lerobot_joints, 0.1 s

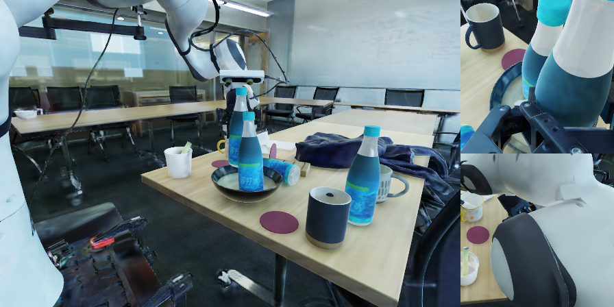R joints 27 49 -2 -70 -22 72 -28, 536 129 170, -47 -65 -60, -81 59 0, 66. Camera 91 -380 325, 60 74 -30, 78 -62 0
{"j1.pos": 27.2, "j2.pos": 49.4, "j3.pos": -2.5, "j4.pos": -70.5, "j5.pos": -22.1, "j6.pos": 72.0, "j7.pos": -28.2, "grip.pos": 73}

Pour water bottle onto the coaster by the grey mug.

{"j1.pos": 27.3, "j2.pos": 49.8, "j3.pos": -2.3, "j4.pos": -68.9, "j5.pos": -22.2, "j6.pos": 70.8, "j7.pos": -29.3, "grip.pos": 29}
